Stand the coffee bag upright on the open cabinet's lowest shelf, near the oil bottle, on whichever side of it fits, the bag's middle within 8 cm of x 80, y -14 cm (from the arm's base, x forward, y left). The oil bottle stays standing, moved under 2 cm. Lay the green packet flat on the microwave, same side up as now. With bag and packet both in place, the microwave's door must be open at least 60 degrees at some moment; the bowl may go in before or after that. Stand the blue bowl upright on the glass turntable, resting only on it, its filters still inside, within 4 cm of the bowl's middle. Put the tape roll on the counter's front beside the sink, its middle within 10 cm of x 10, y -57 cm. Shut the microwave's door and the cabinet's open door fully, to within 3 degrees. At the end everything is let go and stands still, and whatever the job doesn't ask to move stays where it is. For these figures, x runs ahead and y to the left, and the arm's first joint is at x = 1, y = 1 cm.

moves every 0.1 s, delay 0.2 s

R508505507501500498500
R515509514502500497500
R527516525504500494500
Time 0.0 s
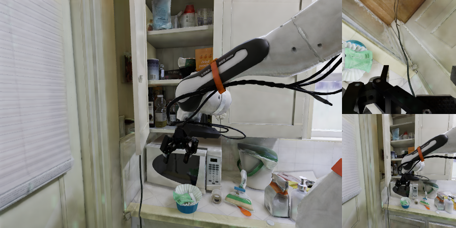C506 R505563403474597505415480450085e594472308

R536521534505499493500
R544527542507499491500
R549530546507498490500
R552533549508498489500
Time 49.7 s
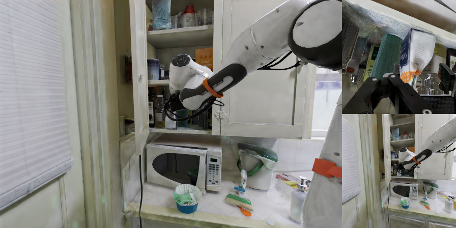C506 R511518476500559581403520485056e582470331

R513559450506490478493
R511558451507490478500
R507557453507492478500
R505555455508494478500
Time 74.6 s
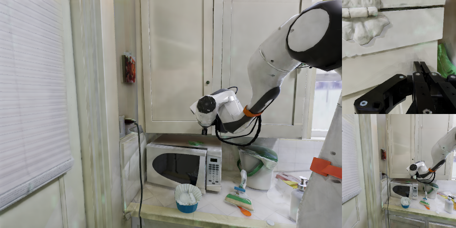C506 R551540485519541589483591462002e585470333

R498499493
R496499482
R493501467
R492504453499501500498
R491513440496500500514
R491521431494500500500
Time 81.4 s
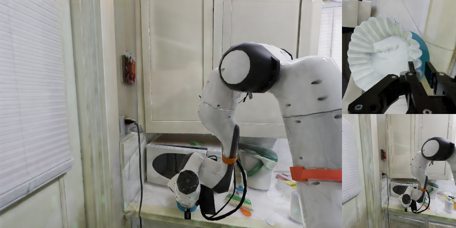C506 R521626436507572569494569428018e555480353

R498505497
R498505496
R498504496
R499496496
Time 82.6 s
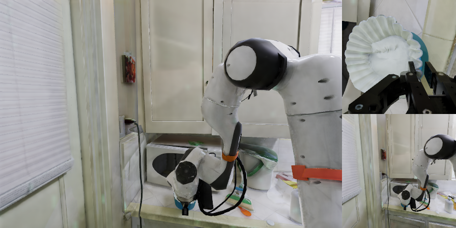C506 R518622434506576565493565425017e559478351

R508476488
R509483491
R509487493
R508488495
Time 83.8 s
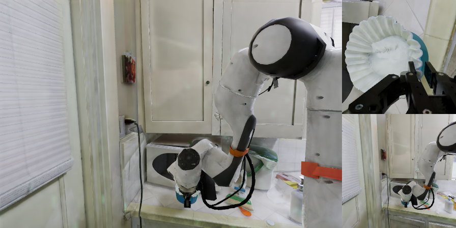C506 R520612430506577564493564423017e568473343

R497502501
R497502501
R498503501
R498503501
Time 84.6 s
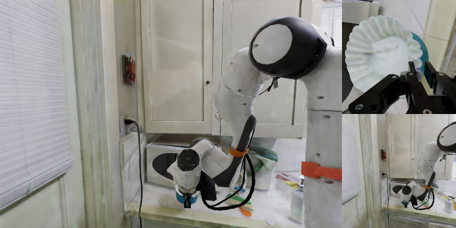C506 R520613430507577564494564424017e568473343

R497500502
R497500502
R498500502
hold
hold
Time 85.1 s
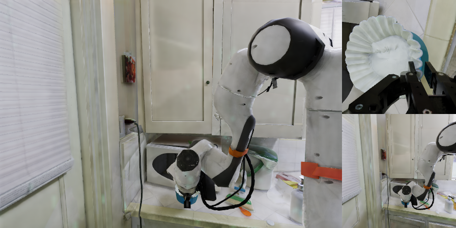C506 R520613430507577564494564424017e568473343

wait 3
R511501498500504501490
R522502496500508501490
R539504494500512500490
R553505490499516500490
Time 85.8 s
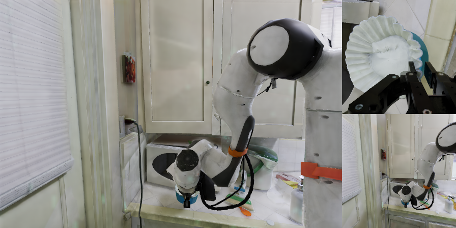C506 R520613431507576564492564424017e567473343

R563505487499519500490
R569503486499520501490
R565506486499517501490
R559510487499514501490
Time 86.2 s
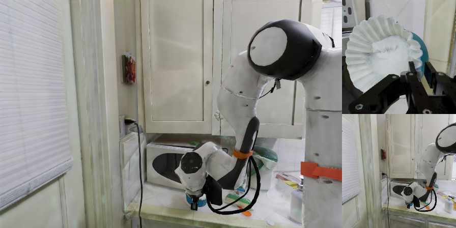C506 R536617430519577561479564426017e569473344

R547514490500509500490
R536518494501504500490
R524518496
R516518497
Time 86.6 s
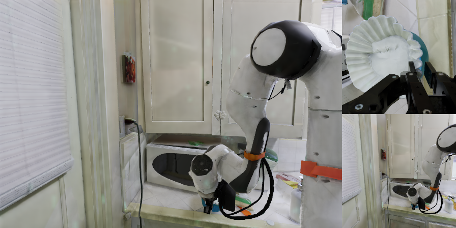C506 R550621428525578558469563429017e571473345

R509517497
R506515499
R503510501
R502506502
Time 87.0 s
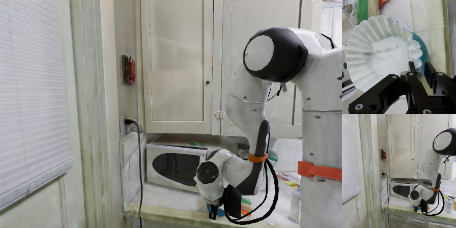C506 R554626427526577558469563429017e569474347

R502504501
R502504499
R502504498
R502504498
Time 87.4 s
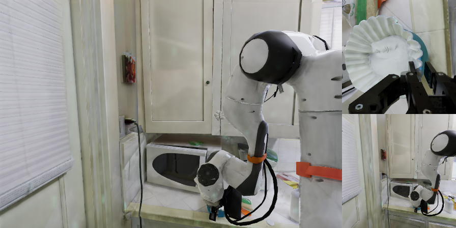C506 R554626428526577558469564430016e568475349

R502504498
R502503498
R501503497
R501503497
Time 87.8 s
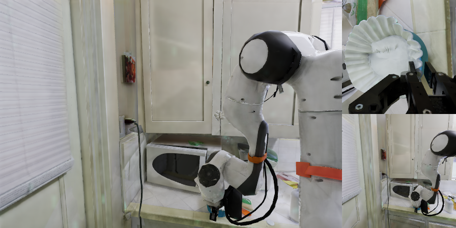C506 R554626428526577559469564430016e568475349

R500503497
R500503497
R500503497499500501532
R500503497499500500532
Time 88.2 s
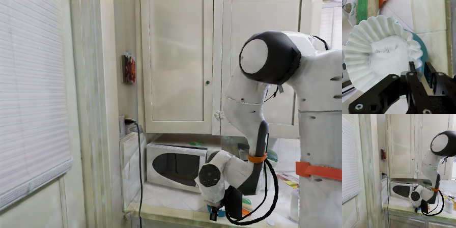C506 R554626428525577559470564430016e568475349

R500503497499500500532
R500501498499500500523
R499499500500500501514
R498496502500500501505
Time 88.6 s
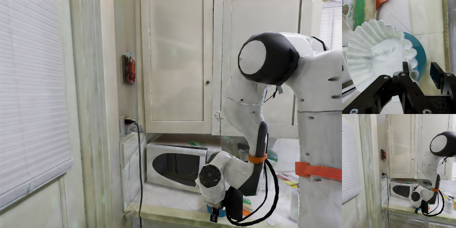C506 R555628427526578558470563429043e567475350

R498495503
R498495503
R499495503
R499496502
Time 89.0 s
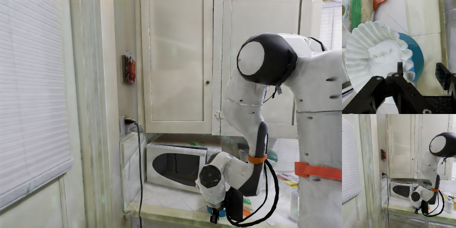C506 R554628427525578557469563428048e567476350

R500496500
R500497500
R501498499
R499490493
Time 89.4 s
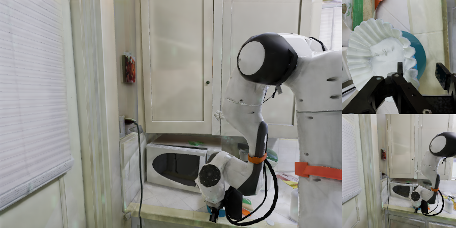C506 R554627428525578558469563429048e568475350

R497481487
R495472480
R493465475
R493459475502502502493
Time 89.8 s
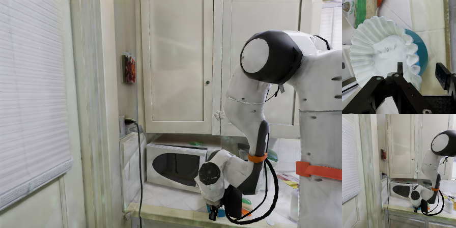C506 R553625427525578558469563429048e570474347

R495455478503504503493
R498447487504509507479
R499442494505513511484
R500437503506516514472
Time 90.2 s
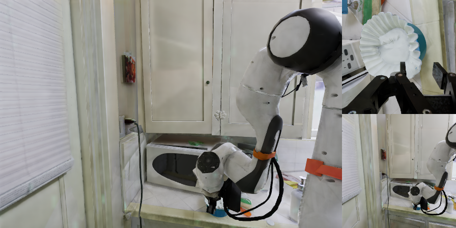C506 R550614423522579557465561429040e579471336

R501437507506517516482
R504440516505519516477
R505445523504520516483
R505451537503521515491
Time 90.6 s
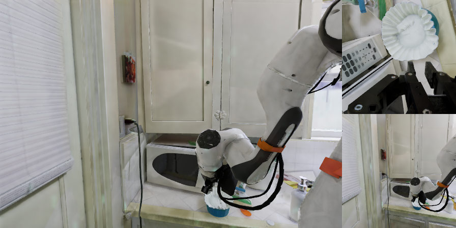C506 R547596427518578559445558440014e591470322

R503457549502522514500
R501462559501522513500
R499467565500523512500
R496473566499522511500
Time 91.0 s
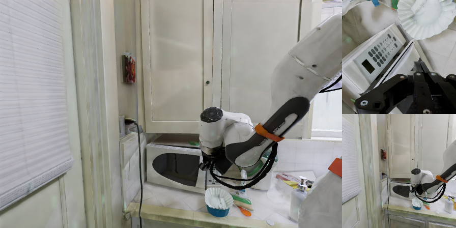C506 R547578437515578560424548456000e598471316

R494478565499521510500
R492484558498518507500
R491488551498516506500
R491494541498514504500
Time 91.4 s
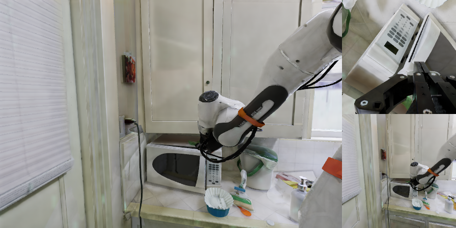C506 R548565455514579559410536474000e593470323

R492497534498512503500
R493503522497509501500
R494507512497506500500
R494510505496504499500
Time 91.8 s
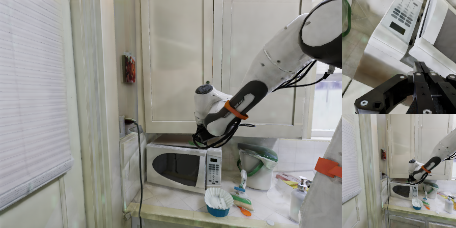C506 R547560467515579559406529485000e588470330

R495512501496504499500
R495511500496503498500
R495511500496503498500
R495510500497502498500
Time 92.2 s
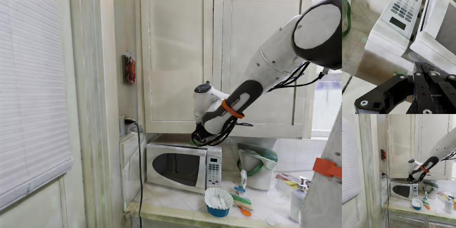C506 R547559469516580558405528487000e586470332

R496507501
R499504501
hold
R502499500
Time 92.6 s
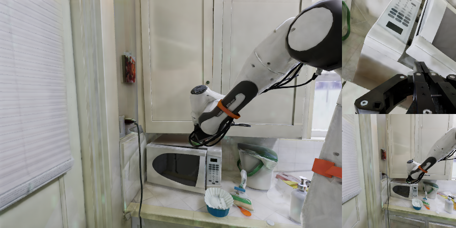C506 R545562469518581556405530487000e585470334

R501498499
R501498499
R500499498
R500499498
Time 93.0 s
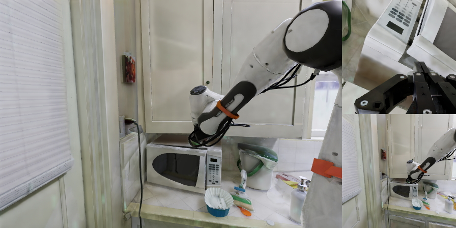C506 R546562470519581556405530488000e584470334

R500499498
R500499498
R500499498
R500499498
R500499498
R500500498
R500501498
R500501498
R500502498
R500502498
R500505508
R501508518
R501511530
R501513541
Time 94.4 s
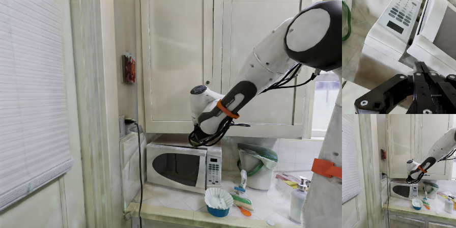C506 R546562469518581555405529488000e584470335

R500514545
R500515545
R499516538
R500516531
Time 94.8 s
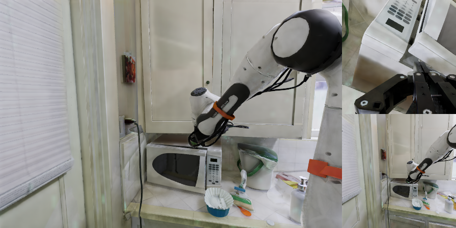C506 R546565475518582554405528489000e580471339

R501515525
R501515521
R501510518
R501506517
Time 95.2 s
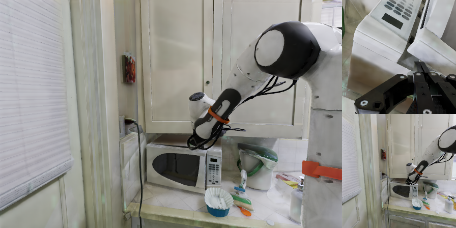C506 R546570480519582554405529488000e575473344

R499508508
R496510501502500500500
R494512495
R492514488
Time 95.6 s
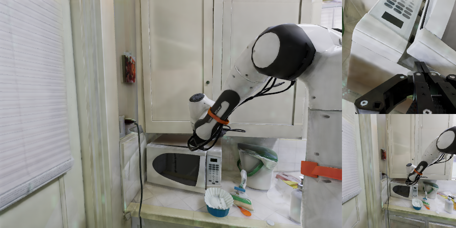C506 R546570481519582554405529489000e574473345

R488515480501500499500
R485516472
R481516463499501500500
R500500500500500500500
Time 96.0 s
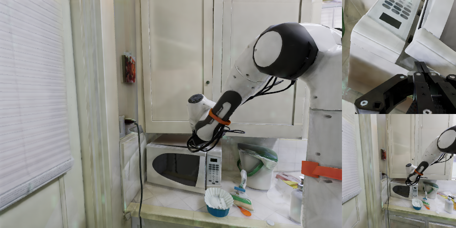C506 R544570479519581556405529491000e575473344

R500500500
R504500506
R504501506
R503500506
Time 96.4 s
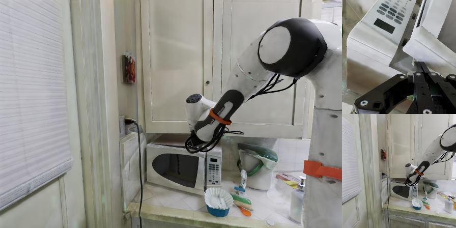C506 R543570476519581556405529491000e576472342

R503500506
R504499509
R506498512
R506497514499502501500
R506496517498503503500
R504497517496508506500
R503500516493512508500
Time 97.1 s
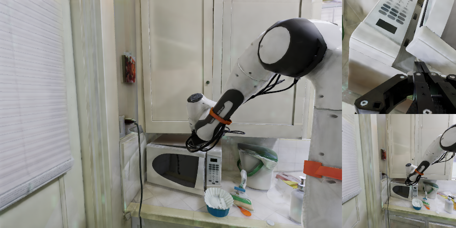C506 R544570477518582554404526493000e576472343

R502501515492514509500
R501502515491515510500
R501504516492514508500
R501506516494512506500
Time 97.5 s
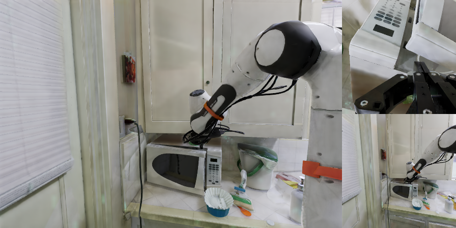C506 R545569478515588545401514505000e574473344

R502509516496508503500
R502512515498504501500
R503514514
R504514514
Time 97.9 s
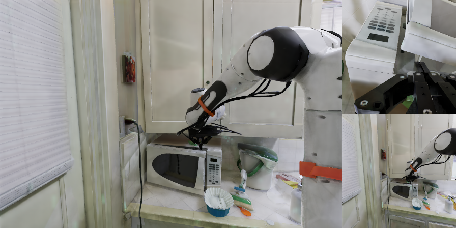C506 R544571479513592538401508514000e572474347

R503513514
R503513515
R500511512
R499509508
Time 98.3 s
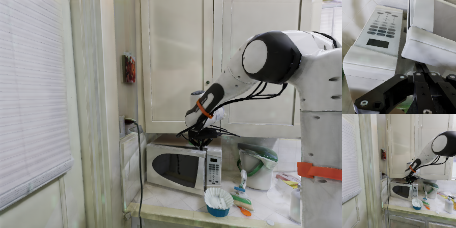C506 R545575479514592536401509515000e570475349

R497506504
R496505500
R495504497501500500500
R495504494
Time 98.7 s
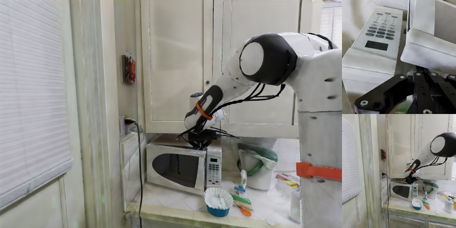C506 R545577479514592536401509514000e569475350

R495504492
R495503489
R496502488
R496501487501501500500
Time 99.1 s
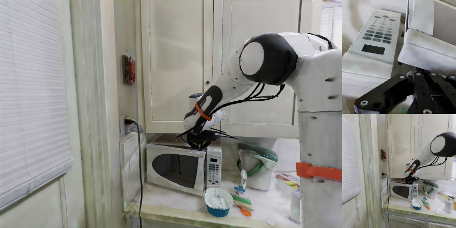C506 R543578478514593535401509514000e569475349

R498500490
R498500491
R498500491
R499500491
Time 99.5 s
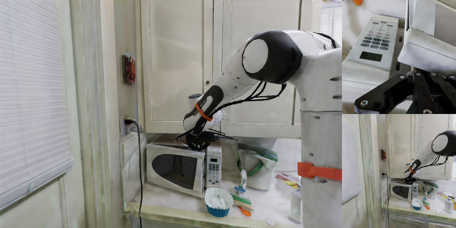C506 R542579475513593535401508515000e570474348

R498500490
R498501489501501499500
R498500490
R500500492
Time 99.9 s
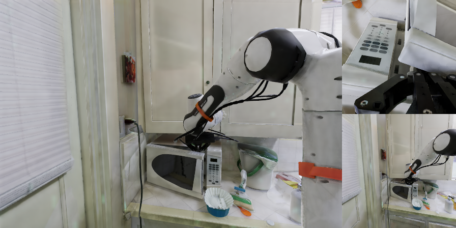C506 R540579473513593535401508515000e571474347

R501499495
R502499496
R503499497
R502499497
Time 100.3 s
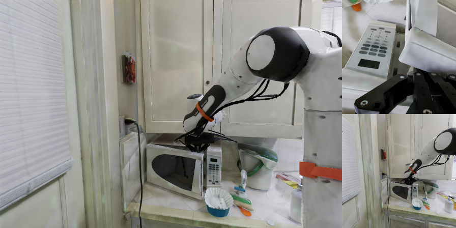C506 R540579471513593534401508515000e571474346

R502499498
R501499498
hold
hold
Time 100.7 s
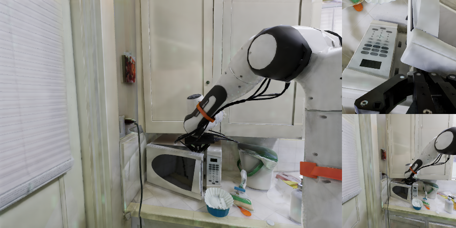C506 R540579471514593535402509516000e572473346

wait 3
R497501496499500501500
R494501491
R490500485498501501500
R488500481
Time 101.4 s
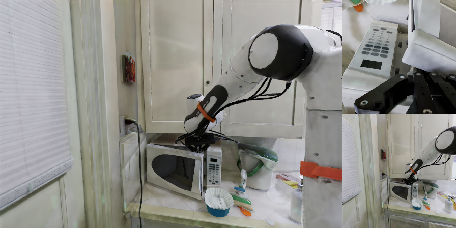C506 R540579470514592535402509516000e572473345

R484499476
R482499473499501501500
R480499470
R479499469499501501500
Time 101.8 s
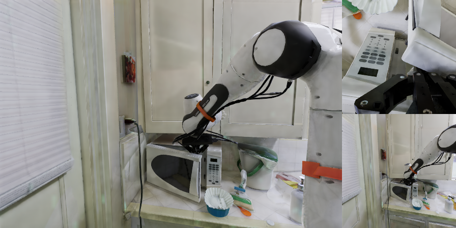C506 R537579465514593534402509517000e573473343

R478499468499502501500
R476499468
R474499468
R472500469
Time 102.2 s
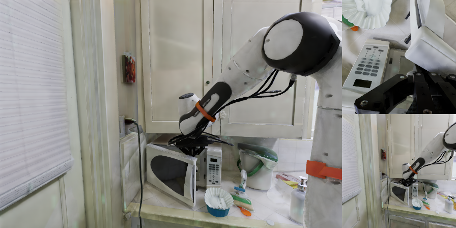C506 R529579455514593533402509518000e576471339

R471500470500502501500
R470500471
R469500473
R468500475500502500500
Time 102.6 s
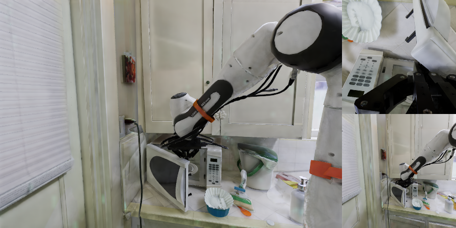C506 R521579447514594532402508519000e576471337

R467500477
R466500479
R465500482500502500500
R464499485
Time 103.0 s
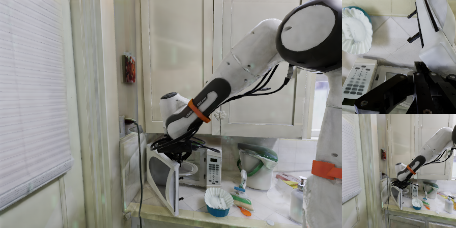C506 R511579438515594532402508521000e576471335

R464499490
R463500493499502500500
R464502497
R465503498
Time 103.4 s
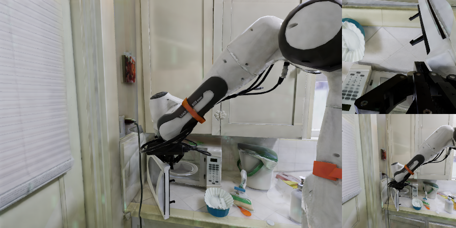C506 R503578431515593533403508521000e574471334

R473504501
R474505501
R476505502498502501500
R476505501498503501500
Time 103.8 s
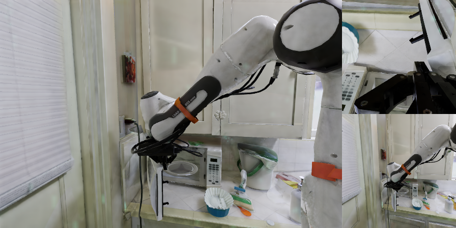C506 R496577429515593534403508522000e571471335

R478505501498502501500
R479505501497502501500
R480505501497502500500
R480505501497502500500
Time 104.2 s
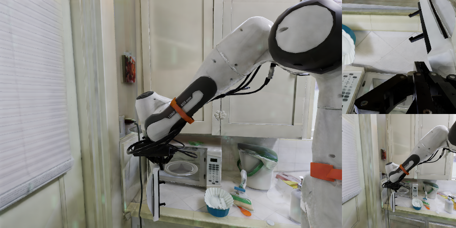C506 R492577428515593534403508523000e569472336

R479505500497502501500
R479505500497501501500
R482505501497501501500
R486505502497501501500
